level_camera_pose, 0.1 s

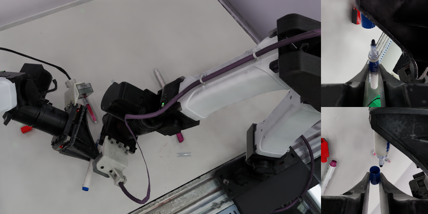R -128 646 337, -65 75 13, -73 -66 15, 15. L -154 638 251, 78 61 -13, 60 -79 -10, 14. Camera 718, 0 86 50, 100 0 0
R468662334435575513427434515015 L462659313578561487560421490014

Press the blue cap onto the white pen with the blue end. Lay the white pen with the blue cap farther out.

R467660334434574513428433515000 L462659313578561487560421490000
